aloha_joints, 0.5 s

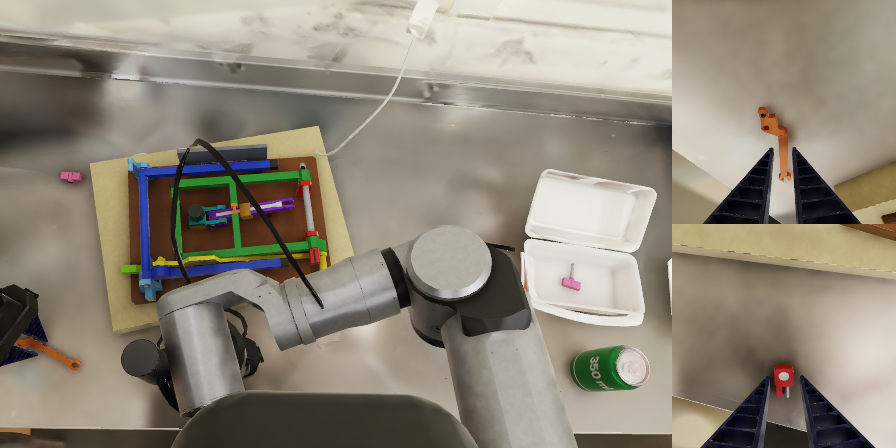R joints -86 -14 86 -102 -73 80 -4, 190 58 16, 1 0 -100, 39 -92 0, 32. L joints -12 85 -29 -115 86 67 -2, 229 330 18, -8 -15 -98, 90 -45 0, 21. Camera 142 10 878, 32 -13 -94, 1 -99 14
[-0.204, 1.484, -0.512, -2.001, 1.501, 1.164, -0.037, 0.20, -1.505, -0.247, 1.505, -1.789, -1.279, 1.395, -0.064, 0.31]

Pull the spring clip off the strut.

[-0.206, 1.474, -0.517, -1.994, 1.496, 1.164, -0.036, 0.17, -1.499, -0.243, 1.510, -1.781, -1.272, 1.391, -0.069, 0.28]
